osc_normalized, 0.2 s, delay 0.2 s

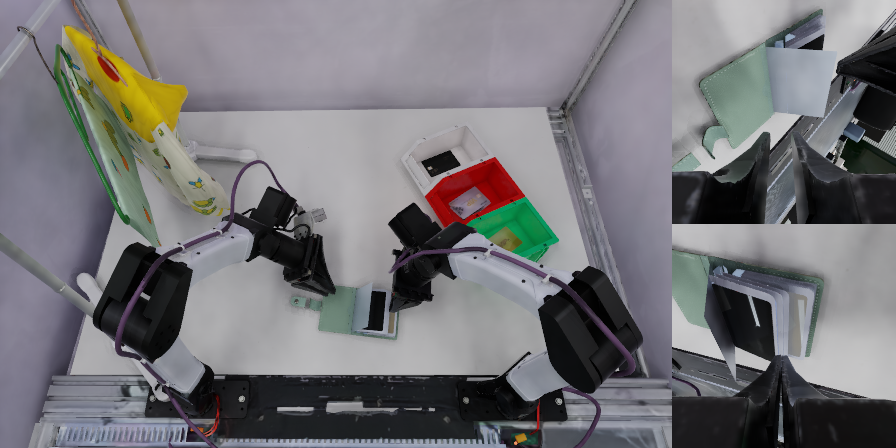R 178 -84 55, 2 33 -94, -12 -94 -33, 0. L 209 51 70, -10 -74 -66, -12 -65 75, 17. Camera -134 2 972, 48 3 -88, 1 -100 -3

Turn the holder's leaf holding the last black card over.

[-0.001, -0.002, 0.002, 0.000, 0.000, 0.000, 1.00, 0.000, 0.000, 0.000, 0.001, -0.004, 0.000, 0.58]
